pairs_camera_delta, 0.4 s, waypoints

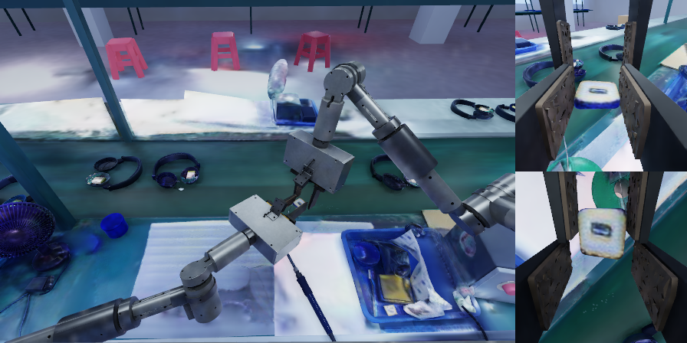R 122 69 635, -10 80 60, -68 -49 54, 40. L 100 82 620, 72 -34 60, 68 49 -54, 28. Base. Camera 623, 0 -74 -68

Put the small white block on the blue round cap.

R: position x=+9 y=-21 z=-7 rotation rx=+0.0 ry=-0.1 rz=+0.1 | L: position x=+0 y=+0 z=+0 rotation rx=+0.4 ry=+0.2 rz=-0.6 grip=-2 | base forward=+0 left=+0 turn_left=+0.0
